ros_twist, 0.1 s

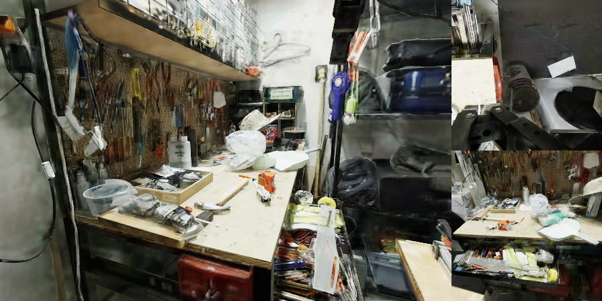R 330 181 354, 11 18 -98, -9 98 17, 88. Camera 321 485 291, 47 -86 -19, -88 -47 -2

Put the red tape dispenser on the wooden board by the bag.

twist: {linear: {x: 0.151, y: -0.308, z: -0.124}, angular: {x: -0.11, y: 0.13, z: -0.56}}
gripper: {position: 0.088}
